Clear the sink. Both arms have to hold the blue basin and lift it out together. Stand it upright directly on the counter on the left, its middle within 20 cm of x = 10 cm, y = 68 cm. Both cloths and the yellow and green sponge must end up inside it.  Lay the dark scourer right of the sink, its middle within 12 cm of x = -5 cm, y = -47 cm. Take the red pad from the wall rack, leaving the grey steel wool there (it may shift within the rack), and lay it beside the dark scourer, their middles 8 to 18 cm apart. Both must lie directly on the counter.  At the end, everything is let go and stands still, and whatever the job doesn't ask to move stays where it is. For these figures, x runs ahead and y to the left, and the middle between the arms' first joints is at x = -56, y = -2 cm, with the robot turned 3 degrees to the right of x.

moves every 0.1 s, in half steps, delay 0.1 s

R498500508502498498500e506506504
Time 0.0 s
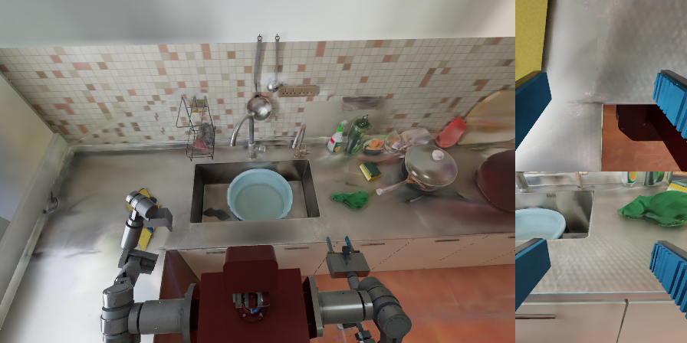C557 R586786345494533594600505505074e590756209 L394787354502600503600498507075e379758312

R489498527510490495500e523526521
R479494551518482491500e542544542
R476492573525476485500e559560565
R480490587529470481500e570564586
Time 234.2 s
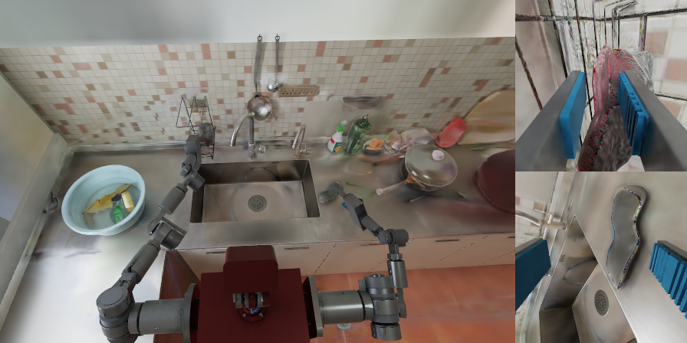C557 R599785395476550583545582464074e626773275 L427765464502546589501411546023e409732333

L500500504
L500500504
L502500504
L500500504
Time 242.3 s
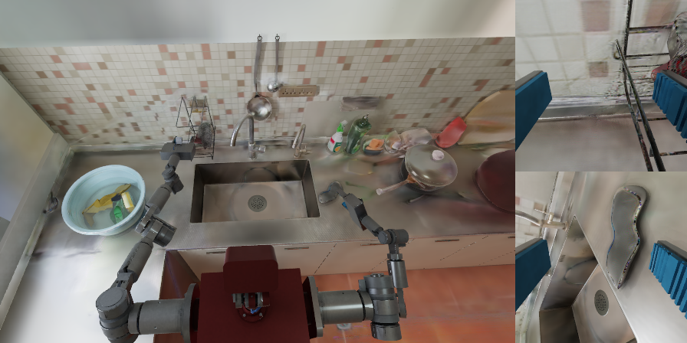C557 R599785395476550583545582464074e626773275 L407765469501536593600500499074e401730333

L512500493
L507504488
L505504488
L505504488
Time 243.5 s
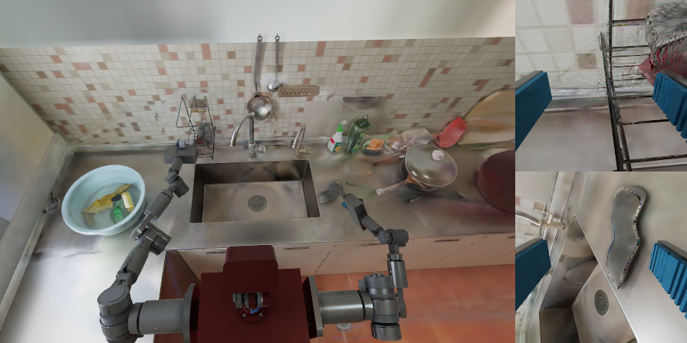C557 R599785395476550583545582464074e626773275 L411766464501536593600499499074e394738330

L500500496
L500502496
L500502494
L500500496
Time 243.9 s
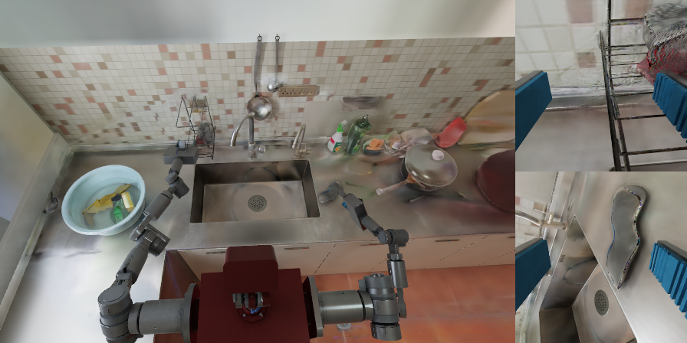C557 R599785395476550583545582464074e626773275 L411766463501536593600499499074e393739329

L500500496
L500500496
L500502496
L500502496
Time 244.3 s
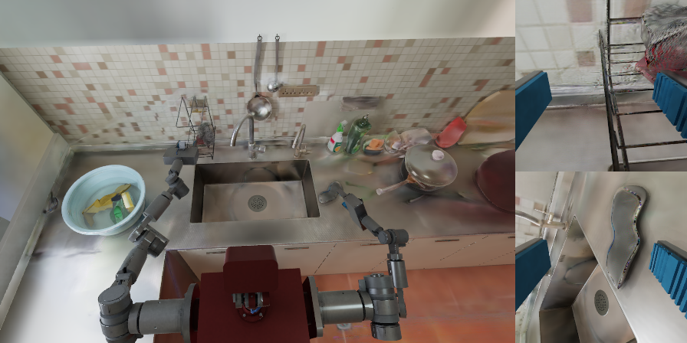C557 R599785395476550583545582464074e626773275 L412766462501536593600499499074e392740329

L500502494
hold
hold
hold
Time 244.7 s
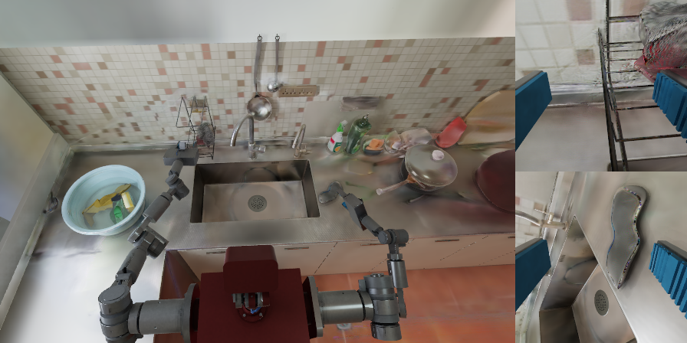C557 R599785395476550583545582464074e626773275 L412766462501536593600499499074e392741328

hold
hold
L494498502
L488496501
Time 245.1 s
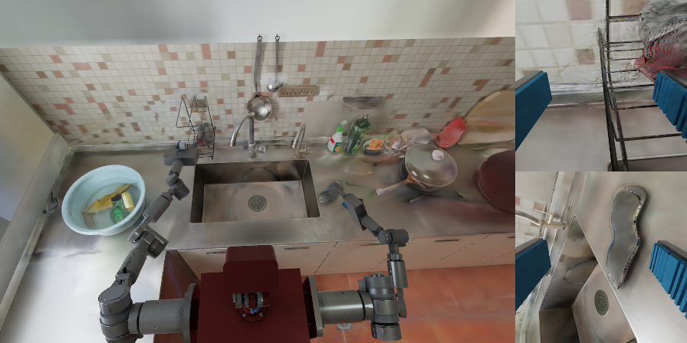C557 R599785395476550583545582464074e626773275 L411766462501536593600499499074e391741328

L490498505
L494500510
L498500510
L500500510
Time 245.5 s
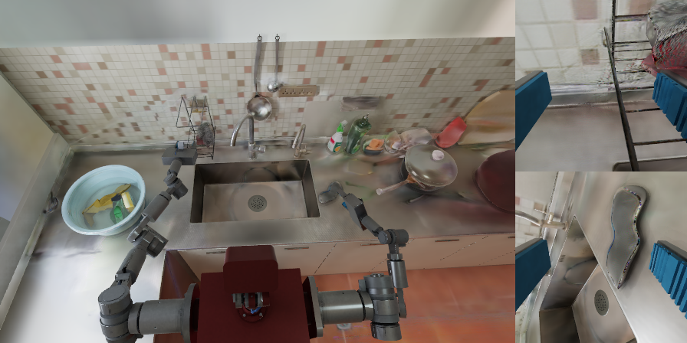C557 R599785395476550583545582464074e626773275 L410766463501536593600500499074e392740329

L506498506
L512498503
L510500502
L506500498
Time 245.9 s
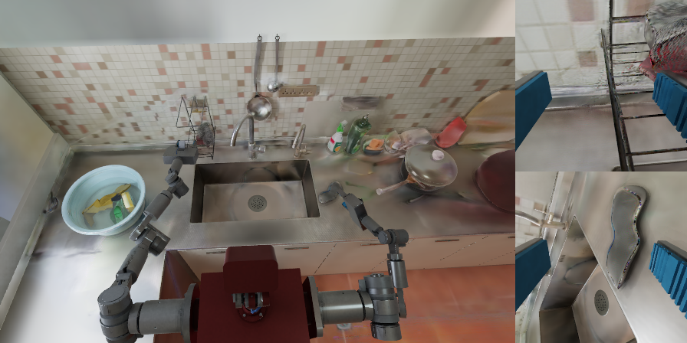C557 R599785395476550583545582464074e626773275 L411766464501536593600500499074e394739330

L506498494
L508498496
L506500496
L504500494
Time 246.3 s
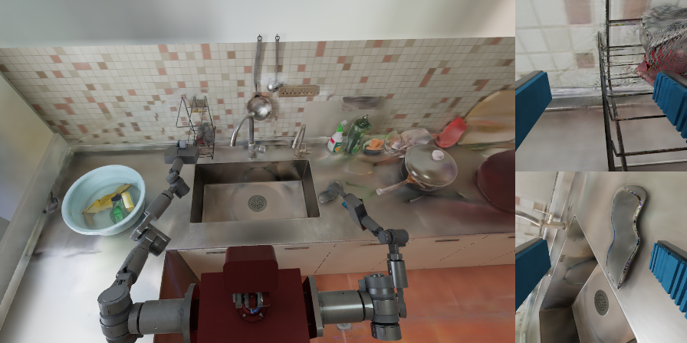C557 R599785395476550583545582464074e626773275 L412765463501536593600500499074e394739330

L504500494
L502500496
L502500496
L502500496
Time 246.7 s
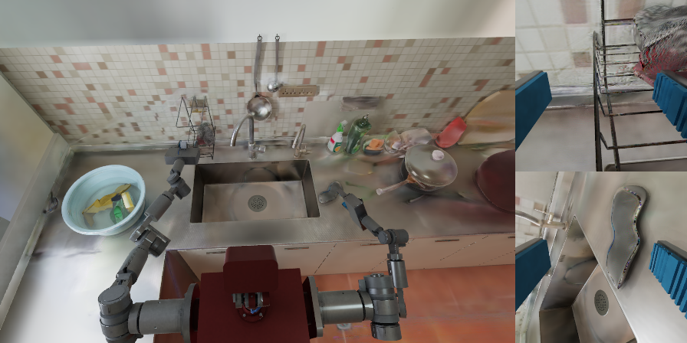C557 R599785395476550583545582464074e626773275 L413765462501536593600499499074e393740329

L502500496
L502500496
L502500496
L502500496
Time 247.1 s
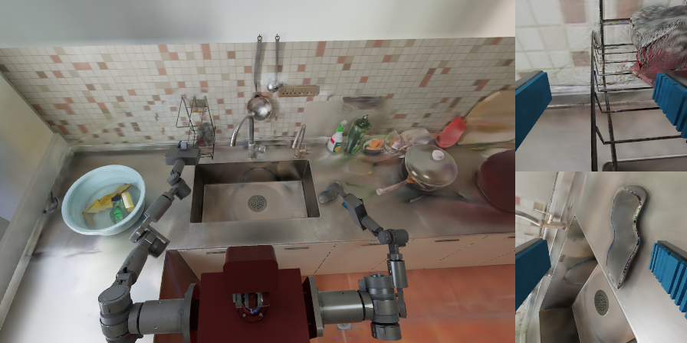C557 R599785395476550583545582464074e626773275 L414765461501536593600499499074e393741329

L502500496
L502500496
L502500496
L502500496
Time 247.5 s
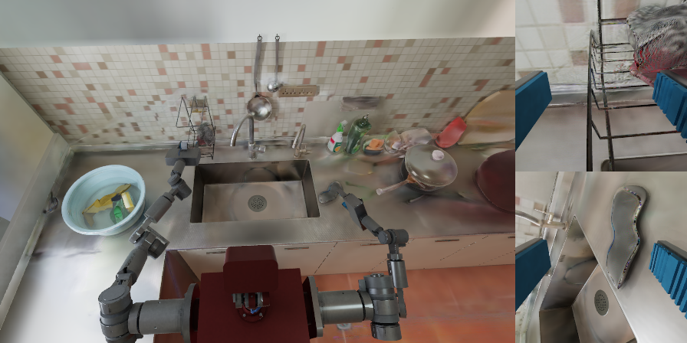C557 R599785395476550583545582464074e626773275 L414765461501536593600499499074e392741328

L502500496
hold
hold
hold
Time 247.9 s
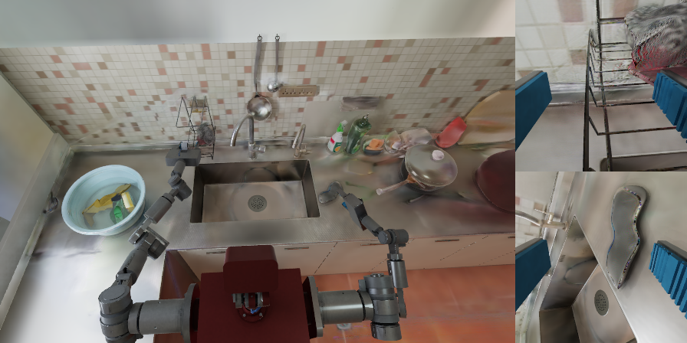C557 R599785395476550583545582464074e626773275 L415765460501536593600499499074e391742328

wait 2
L494500498
L486500495
L484492491
L487482487
L492486492
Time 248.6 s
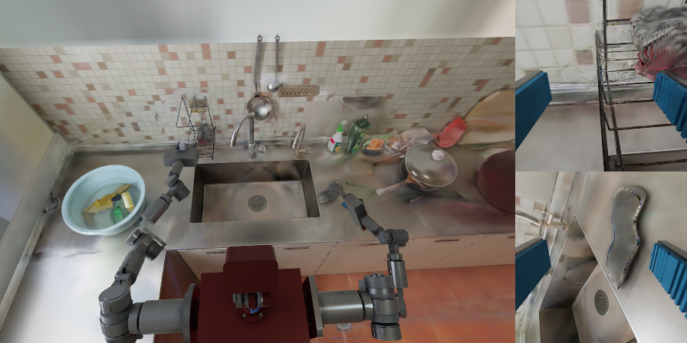C557 R599785395476550583545582464074e626773275 L412763458501536593600499499074e388742327

L496486492
L501480488
L501476486
L499476486
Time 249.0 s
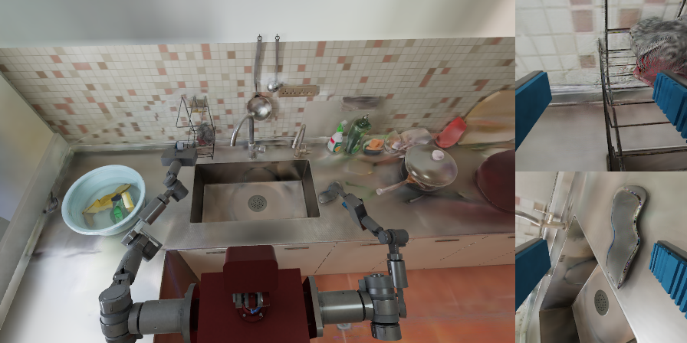C557 R599785395476550583545582464074e626773275 L412759456501536593600499499074e386742326

L498488492
L510492495501492486500
L518486491499486470500
L512490495499492480500
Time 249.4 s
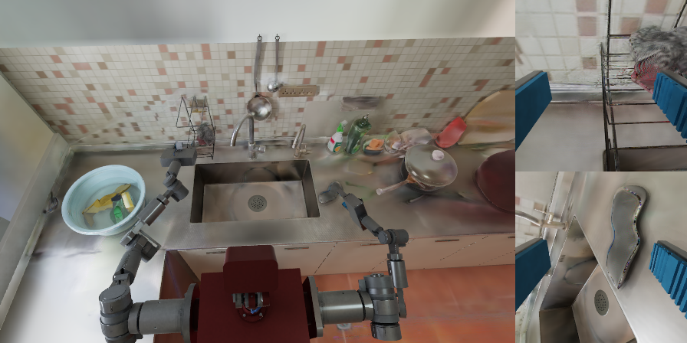C557 R599785395476550583545582464074e626773275 L413756454500536593599489505074e386743326

L512494497499492480460
L518494495499486470460
L522496493500484466466
L522498495500486466479
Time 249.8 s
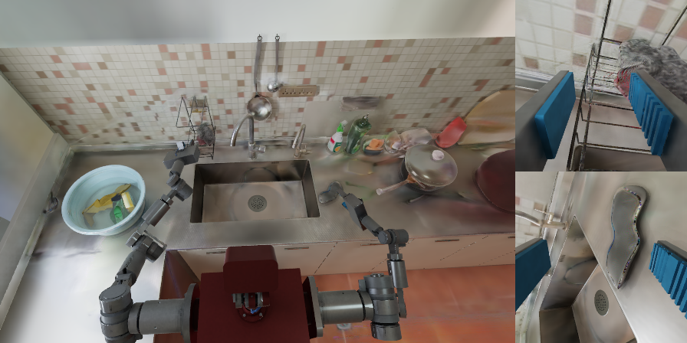C557 R599785395476550583545582464074e626773275 L417755453499537593594469513026e391745326

L520500497500484466492
L518500497500484466500
L520500497500486466500
L520502499500486468500
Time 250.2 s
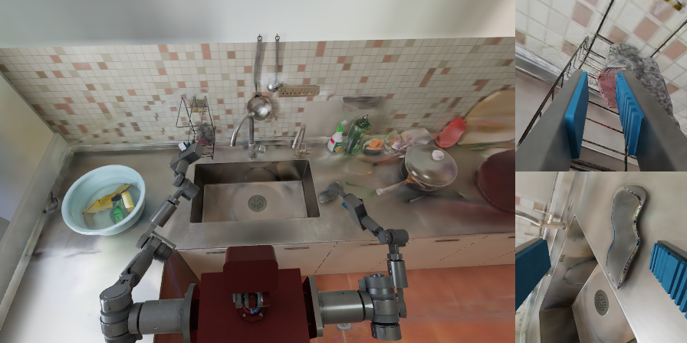C557 R599785395476550583545582464074e626773275 L421754452498537593581446523020e399748326

L518502499500486466500
L518504499500486466500
L516506499498484466500
L516506501498484466500
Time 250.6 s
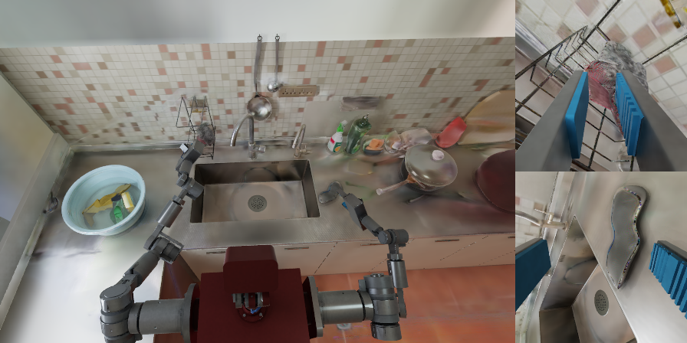C557 R599785395476550583545582464074e626773275 L425755452498538592561427532020e406749325

L516506501500484466500
L516506501500486466500
L514506501500486468500e508496502
L512506503499486470500e502494504
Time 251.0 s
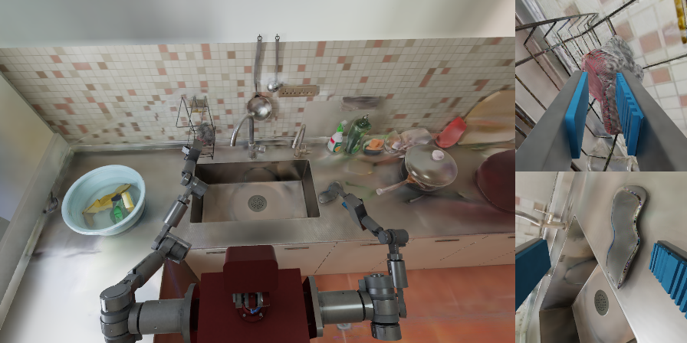C557 R599785395476550583545582464074e626773275 L428757452497540591535415539020e411749325

L508502502501492482500
L506502500501492482500
L508506500499488474500
L508506502499490480500e494494506
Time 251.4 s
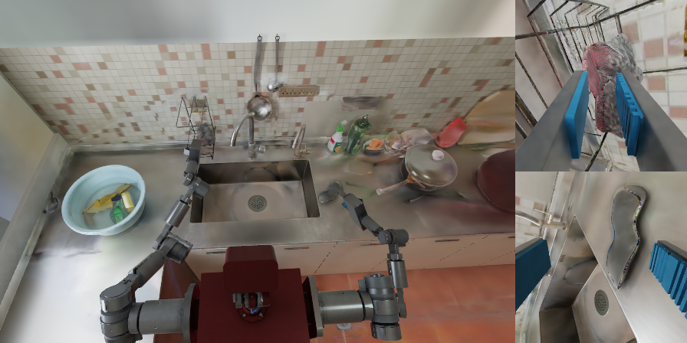C557 R599785395476550583545582464074e626773275 L429758452497541591517410541020e412749325

L506504502499492480500e488492505
L502504502499490476500
L504506502499490478500
L502502504500496490500
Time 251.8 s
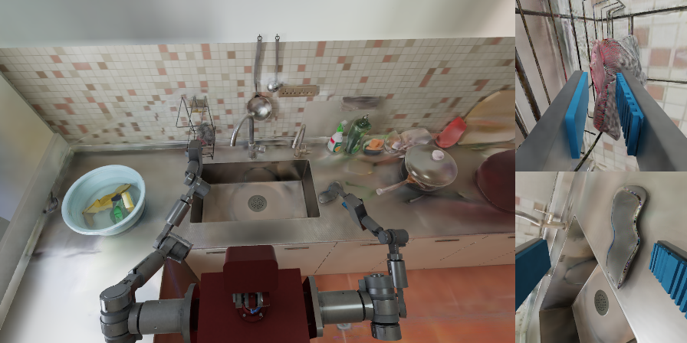C557 R599785395476550583545582464074e626773275 L430760453497543590499410543020e412748326

L500502504e480492507
L500502504e476488509
L498502504
L500502504
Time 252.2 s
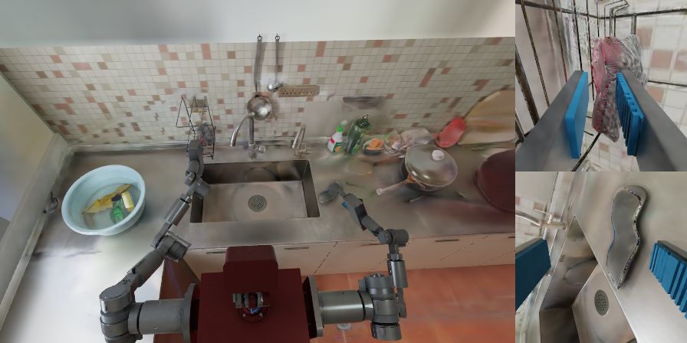C557 R599785395476550583545582464074e626773275 L430760453497542591498409542020e410747326

L500502504498500500500
L500502504e490486509
L500500506e486488507
L500502504
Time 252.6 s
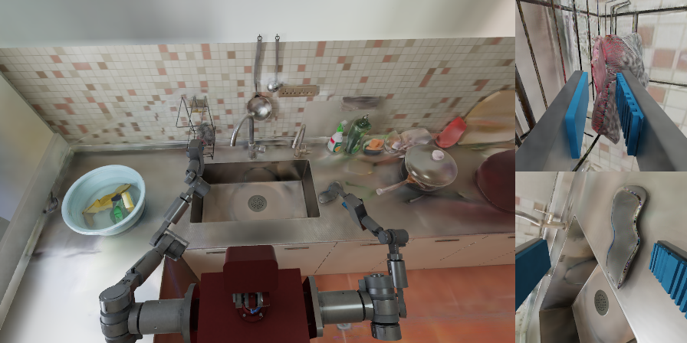C557 R599785395476550583545582464074e626773275 L430761454497543590498410543020e409745327

L500500504
L500502504
L500502504
L500502504e490486507
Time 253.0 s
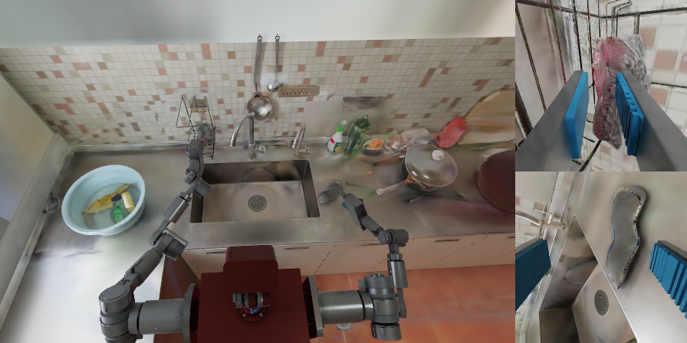C557 R599785395476550583545582464074e626773275 L430762455497543590498410543020e409744328

Le490488507
hold
hold
hold
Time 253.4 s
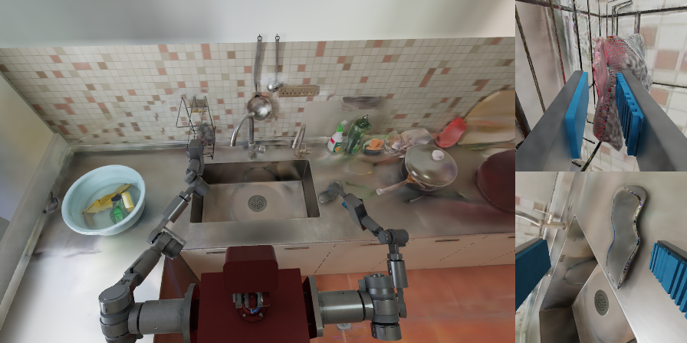C557 R599785395476550583545582464074e626773275 L430762455497543590498410543020e408743329

L500500504
L500504508
L500504510
L500502506
L500500504
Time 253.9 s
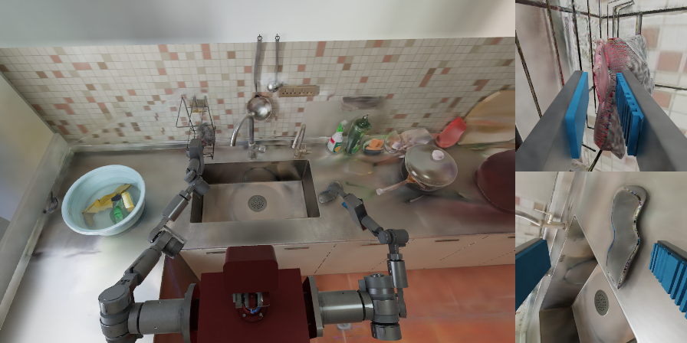C557 R599785395476550583545582464074e626773275 L430763457497543590498410543020e408742329

L500502506e494484508
L500502506e494484508
L500502506
L500502506
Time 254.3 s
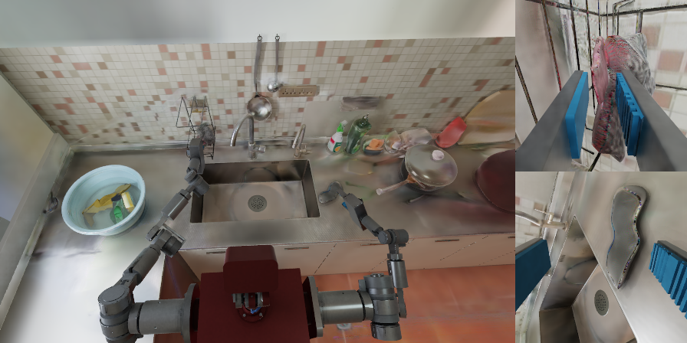C557 R599785395476550583545582464074e626773275 L430763458497543590498410543020e407740330

L500502504
L500502504
L500502504
L502500504
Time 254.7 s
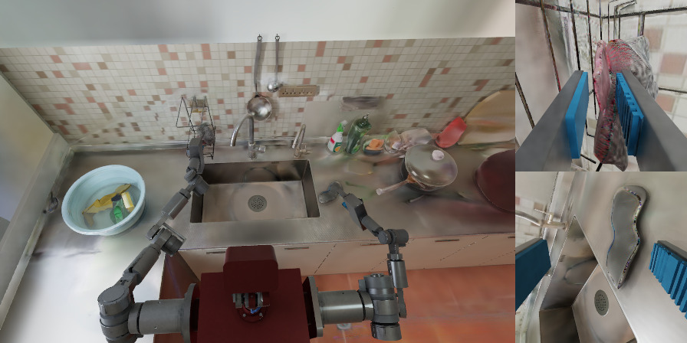C557 R599785395476550583545582464074e626773275 L429764459497543590498410543020e408739331

L502500504
L500500504
L500502504
L500502504
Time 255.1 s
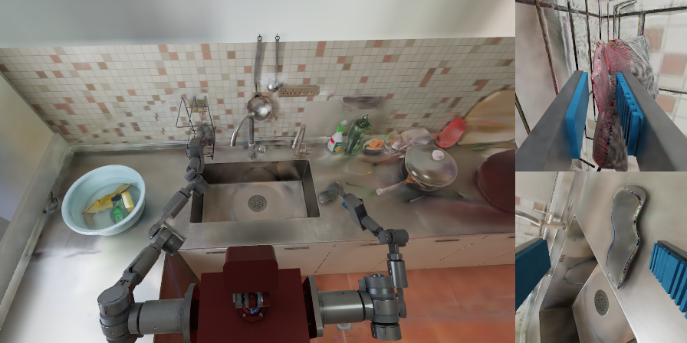C557 R599785395476550583545582464074e626773275 L429764460497543590498410543020e408738331

L500502504
L502502504
L500500504
L500498502498500500481
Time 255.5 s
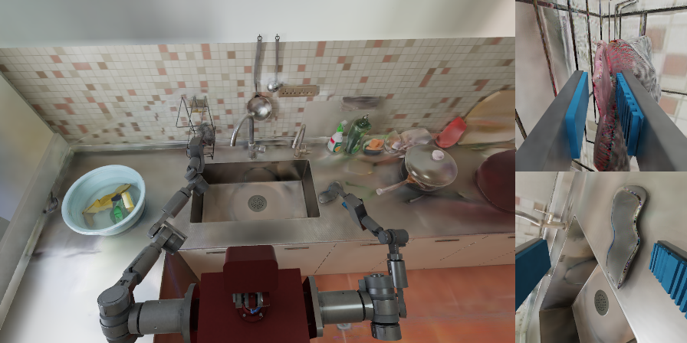C557 R599785395476550583545582464074e626773275 L429765461497543590498410543020e409737331

L500500500498500500481
L502500500500500500492
L500500500500500500492
L500500500500500500493
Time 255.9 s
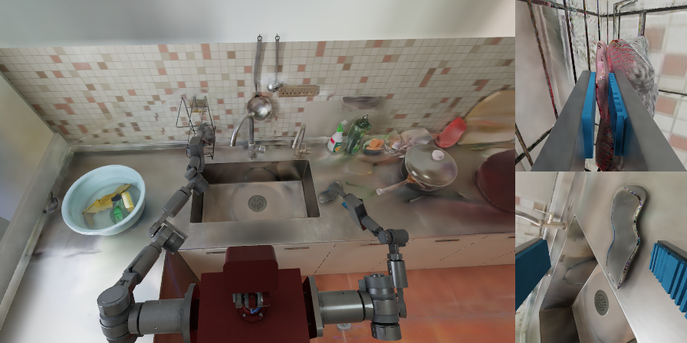C557 R599785395476550583545582464074e626773275 L430764461497544590498410544009e409736332

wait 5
L496496496
L491492490
L489494485
L489492485
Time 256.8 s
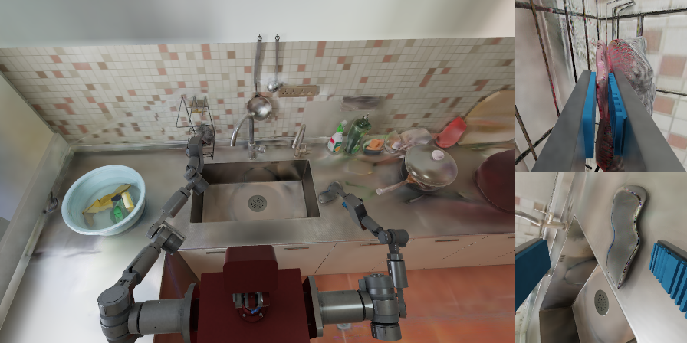C557 R599785395476550583545582464074e626773275 L429762459498543590498410543009e407738331

L491494488
L492498492
L494498492500500504493
L495496490500502506493
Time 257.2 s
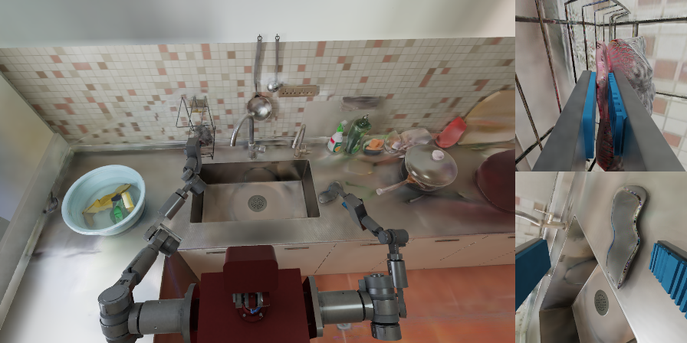C557 R599785395476550583545582464074e626773275 L427762457497544590499410544008e404741330

L494496492500504504493
L494496492500502504493
L496496492500502504493
L498498494500502504493
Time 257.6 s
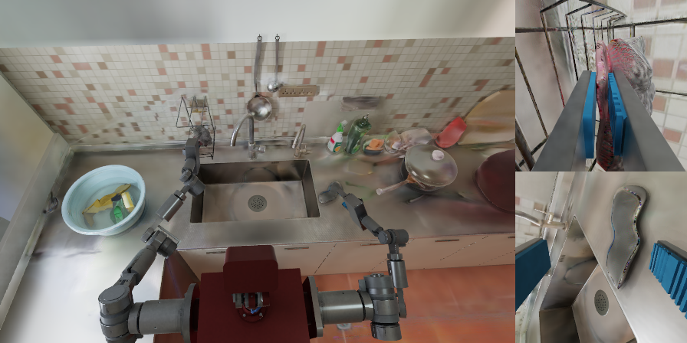C557 R599785395476550583545582464074e626773275 L426761455498544590503410544008e402742329

L496498494
L496498494500502504493
L496498494
L498498496500502504493
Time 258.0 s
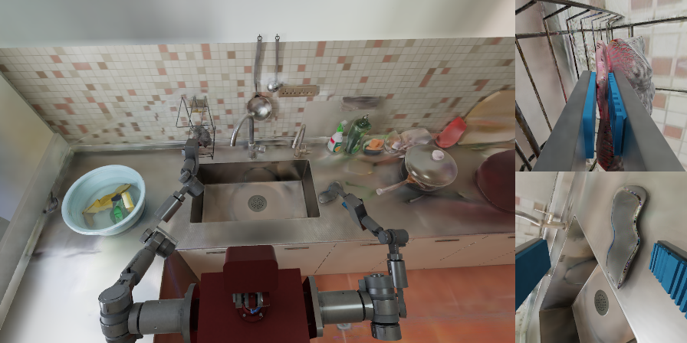C557 R599785395476550583545582464074e626773275 L425760454497544590506410544008e401743329

L498498496
L498498496500500502493
L498498496500502504493
L498498496
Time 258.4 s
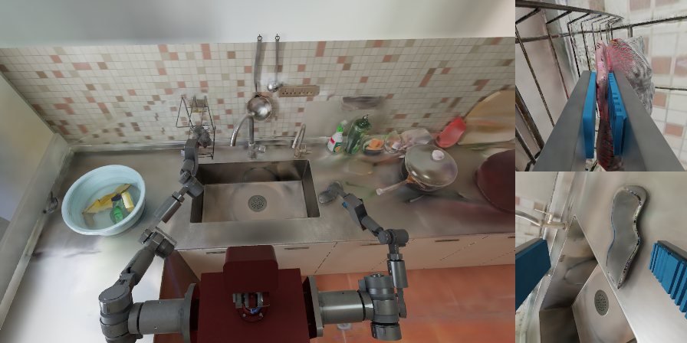C557 R599785395476550583545582464074e626773275 L425759453497544590509411544008e399743328

L498500496
L498500496500502504493
L498498496
L498498496
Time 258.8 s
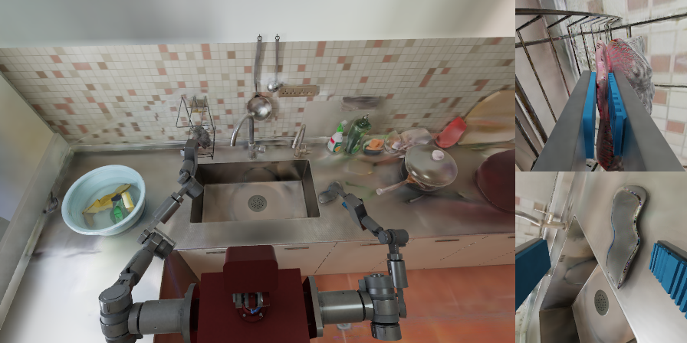C557 R599785395476550583545582464074e626773275 L424759452497544590511411544008e398744328

L498498496500500502493
L498498496500502504493
hold
hold
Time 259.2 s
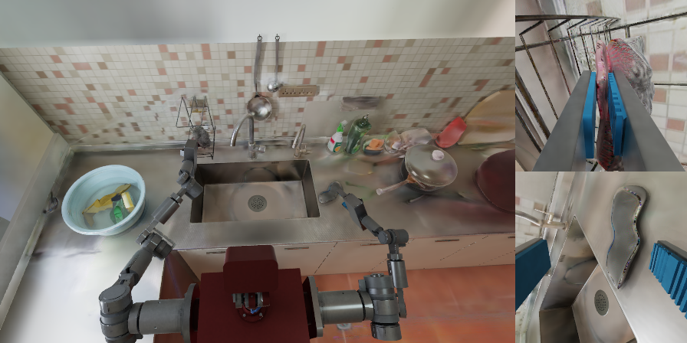C557 R599785395476550583545582464074e626773275 L424759452497544590513411544008e397743328

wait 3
L496496502493506512493
L494492504487510521493
L494486504485514523493
L492484504483516525493
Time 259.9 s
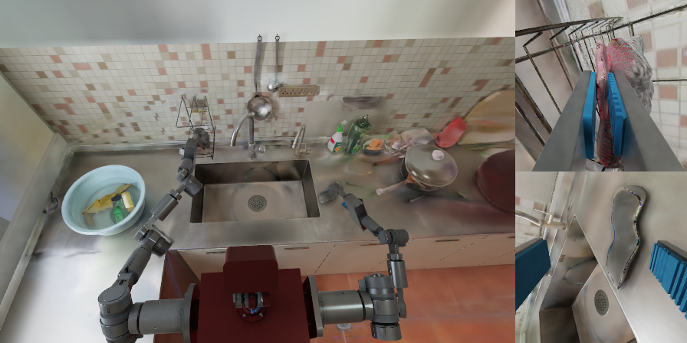C557 R599785395476550583545582464074e626773275 L424758452498550586529418549008e397737331

L492484502483516525493
L494482502483518525493
L494484500485518523493
L496484498489518523493
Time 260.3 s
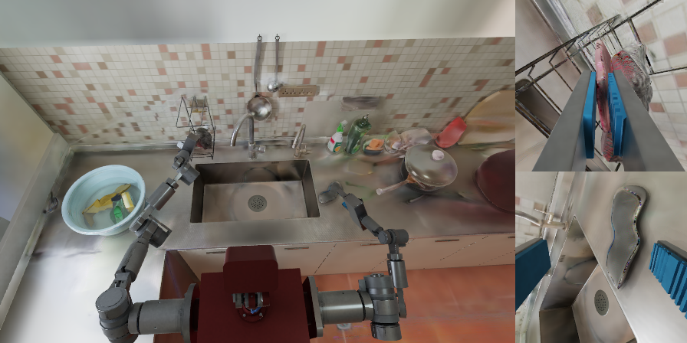C557 R599785395476550583545582464074e626773275 L422755452498561580550432553008e397726334

L492486498491520524493
L492490496495520522493
L494494498497510512493e506502500
L496498500e510508500
